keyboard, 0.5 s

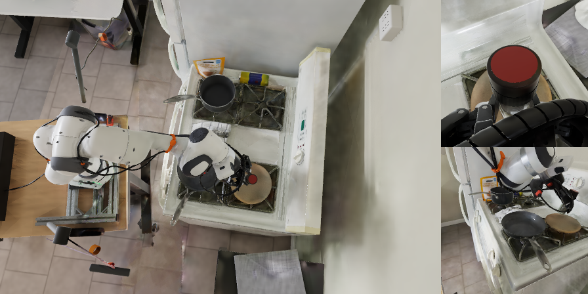R 111 1298 232, 55 78 -31, -54 5 -84, 41. Camera 1457, 0 96 27, 100 0 0

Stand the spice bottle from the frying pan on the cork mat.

> d18 f33 s5 k5 q1 l5 x39
